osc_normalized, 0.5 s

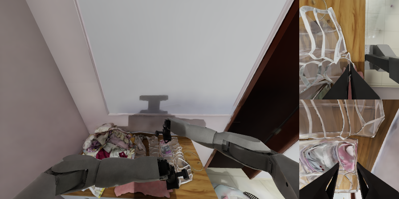R 682 -73 91, 0 7 -100, 100 1 0, 46. L 388 -92 67, 0 -44 -90, -100 0 0, 3. Base. Camera 147 65 799, 89 1 -45, 1 -100 -1

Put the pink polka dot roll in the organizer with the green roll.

[-0.029, -0.002, 0.020, 0.000, 0.000, 0.000, -0.02, 0.000, 0.000, 0.000, 0.000, 0.000, 0.000, 1.00, 0.000, 0.000, 0.000]
